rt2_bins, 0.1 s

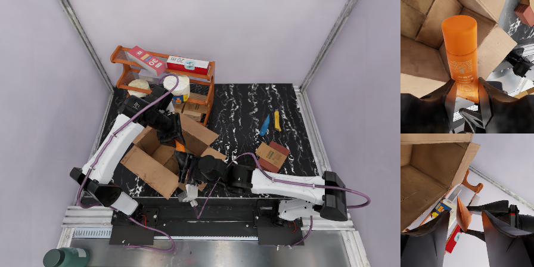R 165 92 274, 38 83 -41, -19 51 84, 45. L 217 101 284, 19 -38 -90, 6 -91 40, 32. Camera -159 2 975, 51 3 -86, 1 -100 -2

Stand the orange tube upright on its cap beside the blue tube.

0 128 128 125 125 130 128 255 128 128 127 129 129 129 255
